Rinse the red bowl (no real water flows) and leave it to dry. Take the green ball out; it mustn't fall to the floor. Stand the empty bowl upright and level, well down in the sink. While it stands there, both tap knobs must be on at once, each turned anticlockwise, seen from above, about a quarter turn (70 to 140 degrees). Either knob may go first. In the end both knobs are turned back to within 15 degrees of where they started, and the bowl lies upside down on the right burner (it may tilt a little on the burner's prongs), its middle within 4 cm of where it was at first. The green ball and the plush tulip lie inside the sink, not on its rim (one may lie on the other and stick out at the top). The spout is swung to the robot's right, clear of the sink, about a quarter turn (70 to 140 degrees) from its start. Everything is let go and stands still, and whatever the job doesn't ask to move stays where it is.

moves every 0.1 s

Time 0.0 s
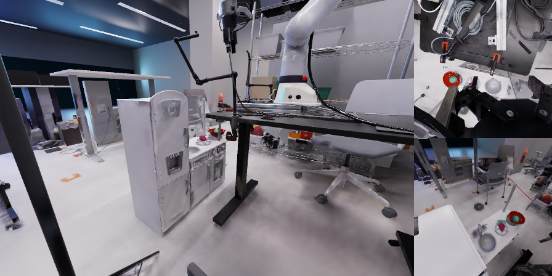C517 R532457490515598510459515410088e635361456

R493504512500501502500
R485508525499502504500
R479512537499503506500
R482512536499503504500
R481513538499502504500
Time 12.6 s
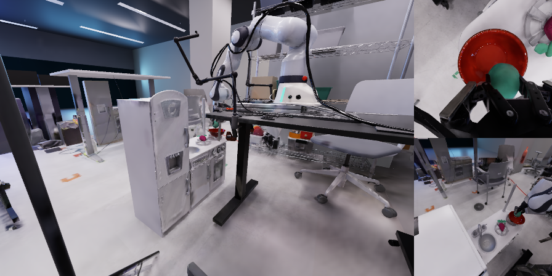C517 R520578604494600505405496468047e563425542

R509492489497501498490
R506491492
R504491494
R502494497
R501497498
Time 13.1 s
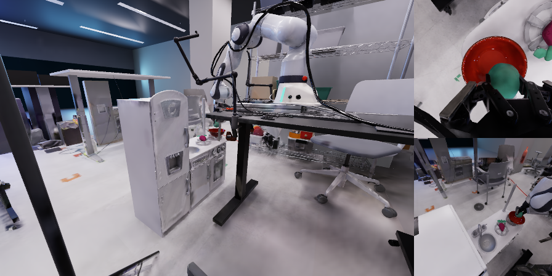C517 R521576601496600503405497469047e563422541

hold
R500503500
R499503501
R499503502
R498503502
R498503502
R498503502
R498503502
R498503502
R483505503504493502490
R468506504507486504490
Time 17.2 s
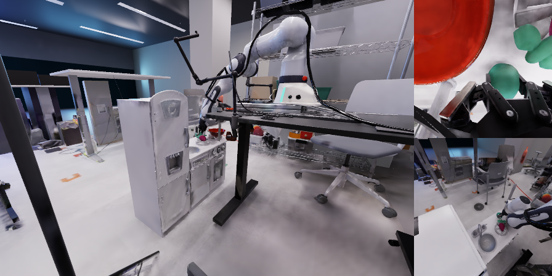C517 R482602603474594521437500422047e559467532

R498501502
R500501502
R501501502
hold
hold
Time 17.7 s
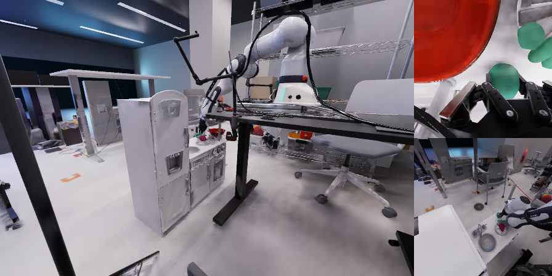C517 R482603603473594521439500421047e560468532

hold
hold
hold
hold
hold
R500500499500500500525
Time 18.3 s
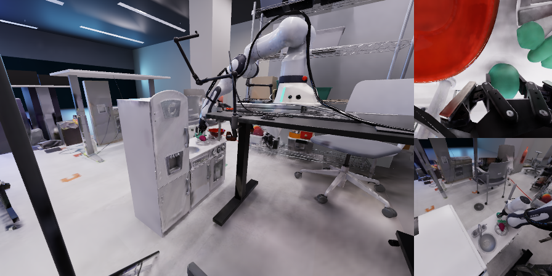C517 R482603603473594520439499421047e560468532

R500500499500500500525
R500500499500500500525
R500500499500500500518
R500500499500500500509
hold
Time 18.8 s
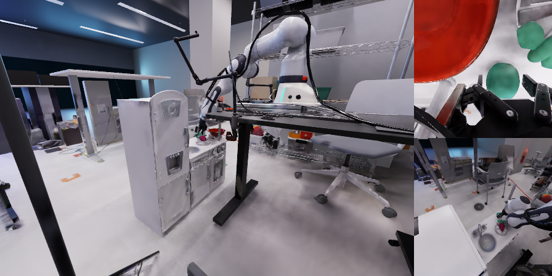C517 R481603603473594520439499421072e560467533

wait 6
R509478495
R517457491
R536443493e497408528
R556435496
R557451493498501496500
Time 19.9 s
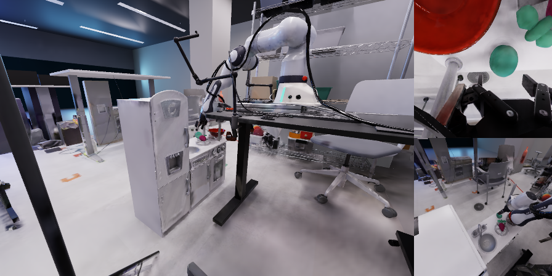C517 R483588607469592524439500421072e559453538

R569471482495502494500
R567481477495502495500
R562478486497503497500
R547478494499503498500
R546476498497508499496
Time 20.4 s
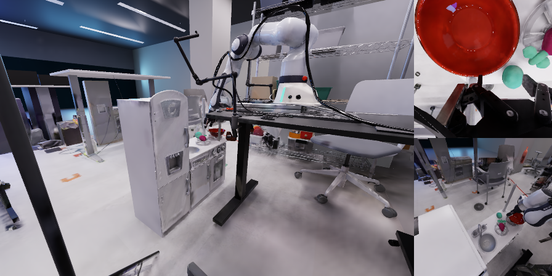C517 R503584603474594520437499423072e565436544

R547476499495513499500
R542479500495514500500
R541482500493519500500
R538485499492522500500
R536488497490525500492
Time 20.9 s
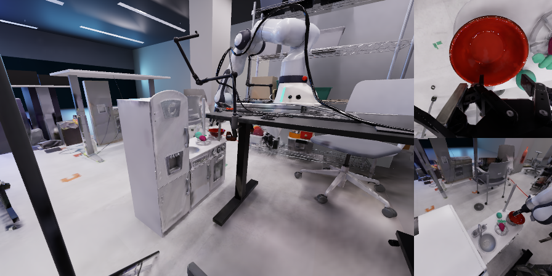C517 R516580604478596518424495435067e570429547

R534491496489527500492
R533492496488528500491
R532493496488528500500
R532493497488528500493
R531493497488528500500
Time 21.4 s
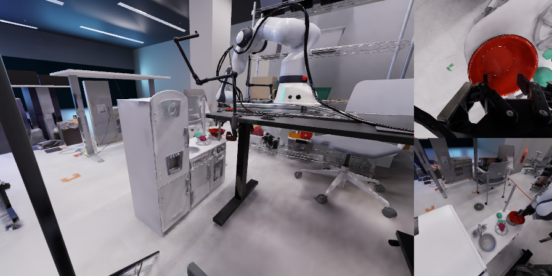C517 R527581603483598512408488463054e573426548

R530493497488527500493
R526493497489524500500
R522492498491521500500
R516492498493515500500
R513492498494513500500
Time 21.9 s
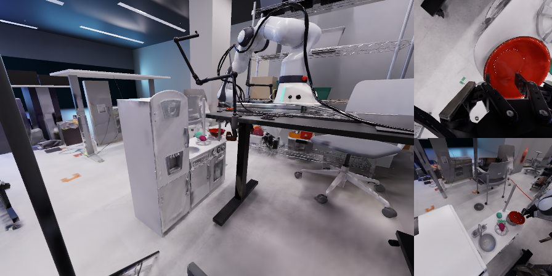C517 R535581603485599505402486486049e576424549

R513492498495513500500
R513492498495513500500
R514493498495513500500
R515493499494513500500
R514492499495512500500
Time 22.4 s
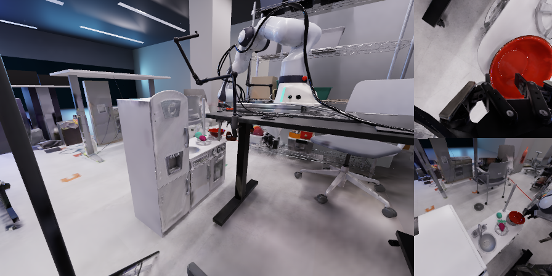C517 R538582603486599502401486498049e577423549

R511492500496509500500
R508491500497507500500
R506492499498505500500
R505492499498505500500
R505492499498504500500
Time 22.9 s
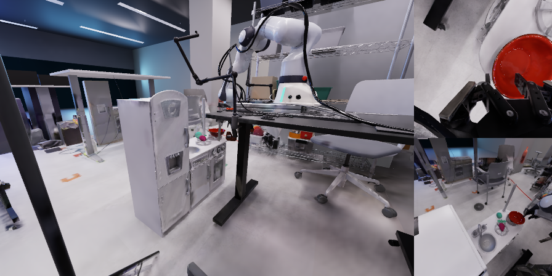C517 R539581603486599501401486502049e578423550

R505492499498504500500
R505492500499503500500
R504494500
R503497499
hold
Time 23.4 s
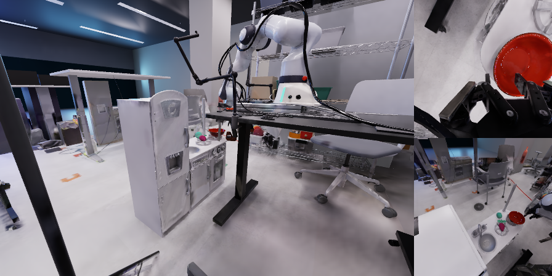C517 R540579603486599501401486505049e578421550

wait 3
R499501502
R499501502
R499501502
R499501502
R499501502
R499501502
R499516502
R499531501
R499534502
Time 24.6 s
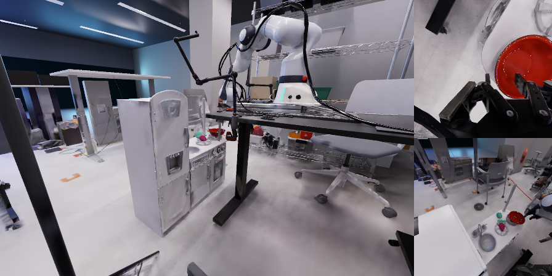C517 R541581602486599500401486505049e578422550

R498539503
R497540506
R496530508502500500460
R496521508502500500460
R496513508502499500460
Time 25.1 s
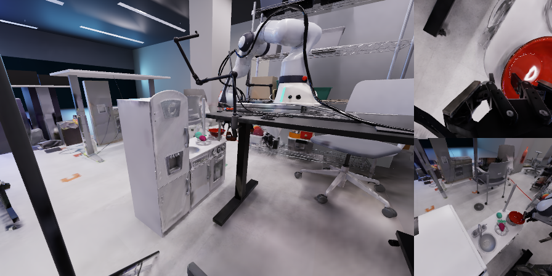C517 R541591601486599499401486507031e578431551

R496509507502499500465
R497507506502499500474
R497507504502499500485
R498507503501499500493
R499507502501499500493
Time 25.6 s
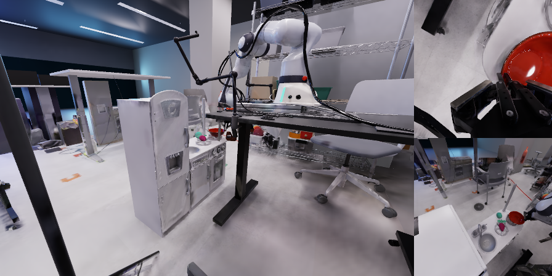C517 R540591602486599499401486506007e578432551

R499507502501499499493
R500507501
R500507501
R501507500
R501507500
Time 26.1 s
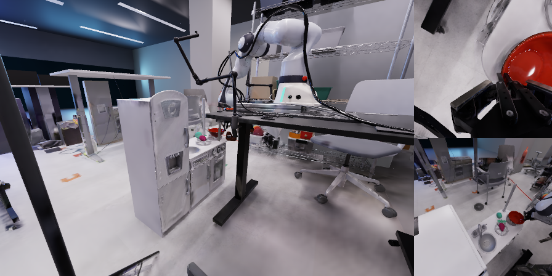C517 R540591603486599500401486506007e577431551

R501487500
R501467500
R502448499
R503430498
R506438494
R510452489
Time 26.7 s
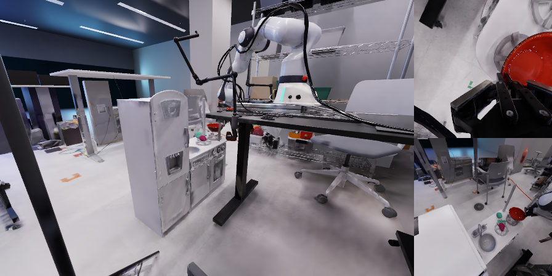C517 R537579606485599503401485504007e577424550

R512469485497501498493
R513480484497501498493
R512485486497502498493
R511486488497502499493
R508485491
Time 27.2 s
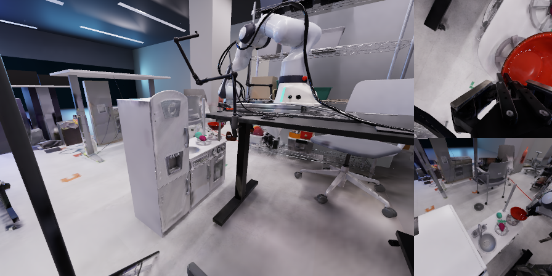C517 R539576604486599502401486505007e577418549

R505487492
R503491494
R502495496
hold
R500503500
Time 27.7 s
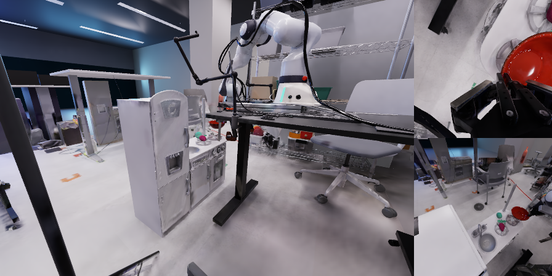C517 R541572602486599500401486506007e578414548

R499504501
R498504502
R497503502
R497503502
R497503502
R497503502
R497503502
R497503502
R498503503
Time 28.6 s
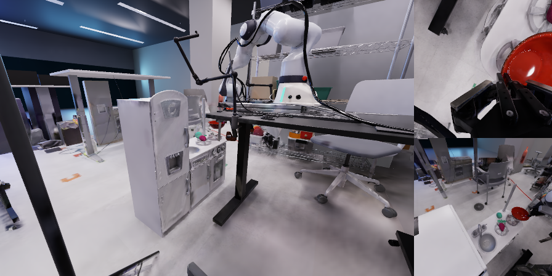C517 R540572602486599500401486506007e578414548

R498502503
R499502503
R500501502
hold
hold
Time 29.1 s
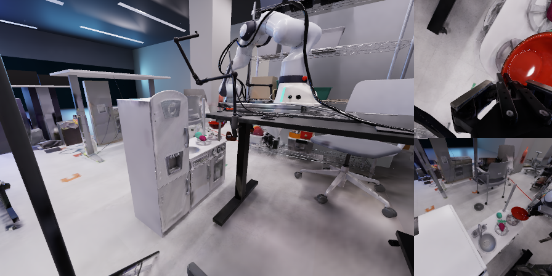C517 R540573603486599500401486506007e578415548

hold
hold
R490500489501493500493
R480500477501487500493
R476500472500485499493
R474500466501482499493
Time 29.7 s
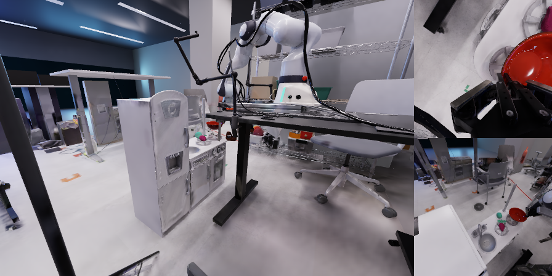C517 R534573598484599498401484495007e577415548

R474499462501480498493
R478499465501481498493
R478498464502481498493
R477497464502480498493
R480496467502482499493
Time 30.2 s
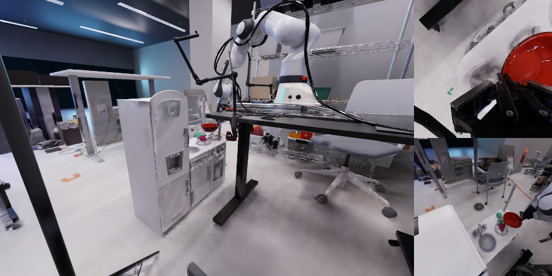C517 R523575585486599494405484472007e571415545

R479496466502481499493
R478495464502480499493
R481495467502482498493
R479496465502482498493
R478497464502481498493
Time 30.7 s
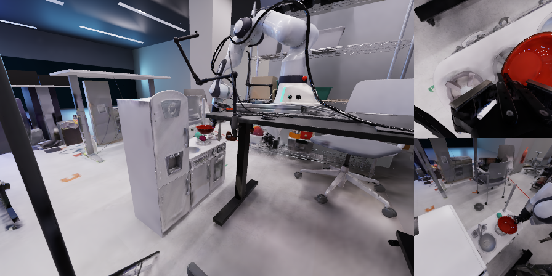C517 R512575574487599491414484451007e565415541

R479497465502481498493
R479502464501483498493
R480507463501485498493
R481511463501487498493
R481518464501490498493
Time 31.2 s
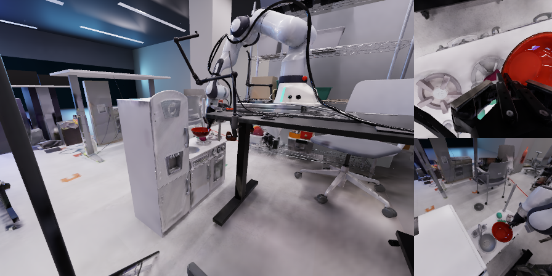C517 R502576560489599489425484435007e558417536

R480524467501493499493
R480525473502496499493
R479530476502498500493
R477533478
R479530483503501500493
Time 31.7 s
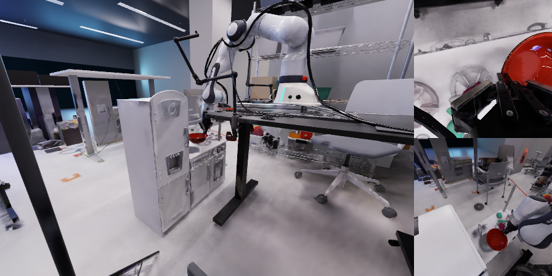C517 R495585548490599487430484431007e551424532

R476533487503502500493
R475535492503502500493
R479529498503502499493
R482529501503502499493
R485527503503502498493
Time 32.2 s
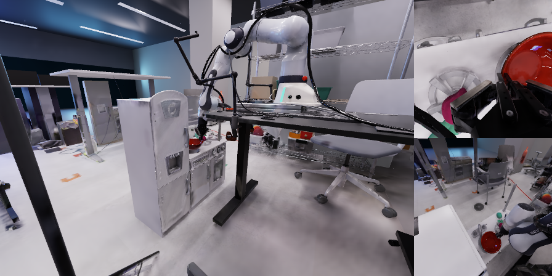C517 R487595544489599487430483431007e547435528

R487525504503502498493
R490521503502501498493
R493519502502501497493
R495517502502501497493
R496515502502501497493
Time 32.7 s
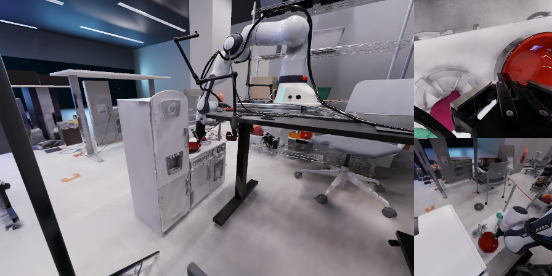C517 R483601544488598488430483431007e546443527

R497514502502501497493
R498513502502501497493
R498513502502501497493
R499512501502501497493
R500509501502501497493
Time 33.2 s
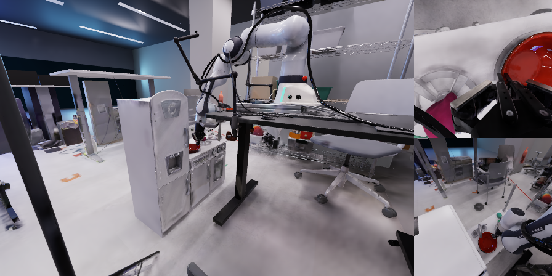C517 R481605544488598488430483431007e546447526

R501507501502501497493
R502504501502501497493
R502503501502501496493
R502502500502501496493
R502502500502501496493
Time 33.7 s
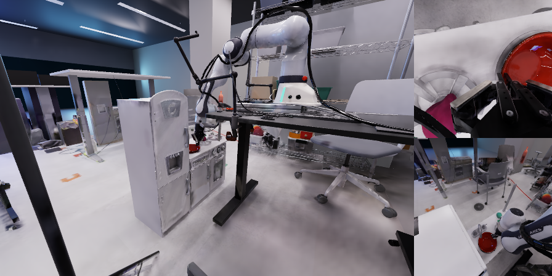C517 R481605544489599488429484431007e546448525

R502502500502501497493
R502502500
R502502500
R502502500
R502502500
